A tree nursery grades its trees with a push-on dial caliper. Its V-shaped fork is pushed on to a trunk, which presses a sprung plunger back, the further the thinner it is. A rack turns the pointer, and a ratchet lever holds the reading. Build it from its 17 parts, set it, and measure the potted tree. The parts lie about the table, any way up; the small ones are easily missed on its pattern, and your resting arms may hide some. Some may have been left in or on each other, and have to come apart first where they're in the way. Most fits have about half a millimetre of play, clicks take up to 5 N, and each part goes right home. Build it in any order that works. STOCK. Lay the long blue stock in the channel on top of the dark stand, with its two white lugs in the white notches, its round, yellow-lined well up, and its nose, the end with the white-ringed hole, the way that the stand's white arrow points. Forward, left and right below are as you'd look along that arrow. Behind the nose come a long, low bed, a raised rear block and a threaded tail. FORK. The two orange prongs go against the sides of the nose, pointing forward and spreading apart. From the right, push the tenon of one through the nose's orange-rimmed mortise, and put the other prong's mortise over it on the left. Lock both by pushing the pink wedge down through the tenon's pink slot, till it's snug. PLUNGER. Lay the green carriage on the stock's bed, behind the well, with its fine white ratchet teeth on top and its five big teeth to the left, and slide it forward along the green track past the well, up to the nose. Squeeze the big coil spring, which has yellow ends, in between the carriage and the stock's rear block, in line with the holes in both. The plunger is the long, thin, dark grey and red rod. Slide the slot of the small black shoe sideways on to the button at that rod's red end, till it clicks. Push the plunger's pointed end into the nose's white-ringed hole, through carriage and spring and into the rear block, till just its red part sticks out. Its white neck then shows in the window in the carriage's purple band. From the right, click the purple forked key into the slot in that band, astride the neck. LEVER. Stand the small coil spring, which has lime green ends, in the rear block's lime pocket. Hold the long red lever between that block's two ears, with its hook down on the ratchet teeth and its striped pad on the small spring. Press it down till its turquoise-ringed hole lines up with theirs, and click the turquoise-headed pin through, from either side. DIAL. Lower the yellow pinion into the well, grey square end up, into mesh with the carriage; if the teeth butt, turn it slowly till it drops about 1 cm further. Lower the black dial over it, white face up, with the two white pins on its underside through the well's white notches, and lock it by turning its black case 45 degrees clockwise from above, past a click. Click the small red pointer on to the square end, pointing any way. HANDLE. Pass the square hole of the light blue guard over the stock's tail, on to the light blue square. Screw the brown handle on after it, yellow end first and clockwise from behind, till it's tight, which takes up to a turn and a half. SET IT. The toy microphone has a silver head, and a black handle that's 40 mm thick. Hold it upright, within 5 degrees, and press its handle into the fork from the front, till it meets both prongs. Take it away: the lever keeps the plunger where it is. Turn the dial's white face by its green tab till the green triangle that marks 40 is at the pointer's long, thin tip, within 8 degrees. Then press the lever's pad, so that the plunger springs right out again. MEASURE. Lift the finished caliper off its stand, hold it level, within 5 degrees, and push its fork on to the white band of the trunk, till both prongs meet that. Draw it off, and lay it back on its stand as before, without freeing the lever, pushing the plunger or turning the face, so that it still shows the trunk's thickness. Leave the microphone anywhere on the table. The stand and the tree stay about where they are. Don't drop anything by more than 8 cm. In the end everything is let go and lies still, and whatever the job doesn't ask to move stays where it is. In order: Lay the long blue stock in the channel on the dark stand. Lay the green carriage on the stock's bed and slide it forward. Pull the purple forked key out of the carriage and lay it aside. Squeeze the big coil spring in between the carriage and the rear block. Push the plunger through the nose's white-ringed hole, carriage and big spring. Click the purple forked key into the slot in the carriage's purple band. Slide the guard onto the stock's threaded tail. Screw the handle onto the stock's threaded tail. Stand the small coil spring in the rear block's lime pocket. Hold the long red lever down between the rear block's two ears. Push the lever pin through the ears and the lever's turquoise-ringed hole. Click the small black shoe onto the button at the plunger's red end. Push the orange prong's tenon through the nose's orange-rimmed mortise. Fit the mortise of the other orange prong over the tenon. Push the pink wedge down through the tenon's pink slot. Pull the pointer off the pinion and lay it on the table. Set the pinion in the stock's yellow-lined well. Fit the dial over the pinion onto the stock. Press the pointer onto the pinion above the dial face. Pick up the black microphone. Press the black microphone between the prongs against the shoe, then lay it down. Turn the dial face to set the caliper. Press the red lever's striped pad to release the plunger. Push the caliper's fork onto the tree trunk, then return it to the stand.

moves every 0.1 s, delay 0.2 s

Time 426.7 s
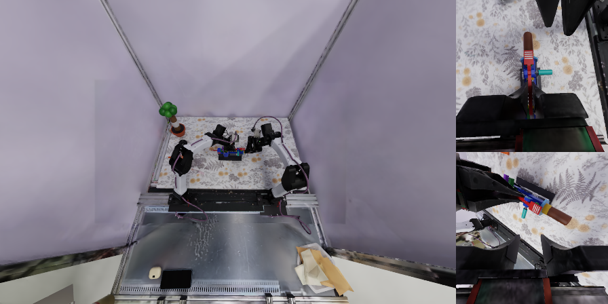C560 R534703366438575524578554533054 L514715378584554496495500400007

R510487495525479510515
R507488497525480510510
R502489498525480510512
R499490500525480510506
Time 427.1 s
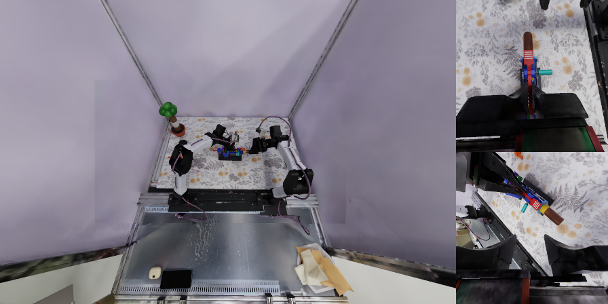C560 R541700365429565527567551554071 L514715378584554496495500400007

R494491502526481510500
R492492503526481510500
R486493505526482510500
R483492507526481511500
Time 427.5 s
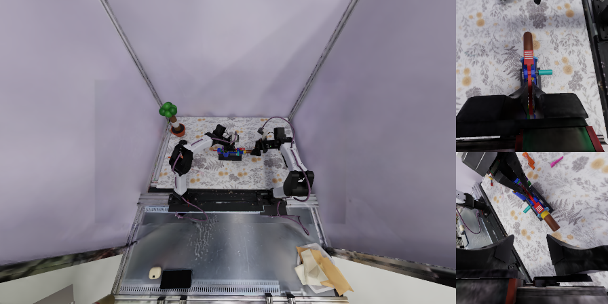C560 R541699365420553527553542574080 L514715378584554496495500400007

R479494508526482511500
R475495509526482511500
R471499509525481510500
R467500508524480510500
